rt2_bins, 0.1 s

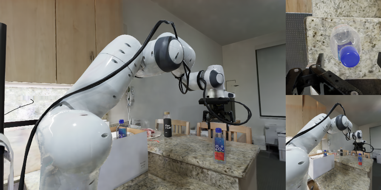R 731 -71 284, 0 0 -100, -2 100 0, 88. Camera -119 -338 465, 72 69 3, 69 -72 -4

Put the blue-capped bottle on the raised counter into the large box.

0 128 128 128 128 128 128 13
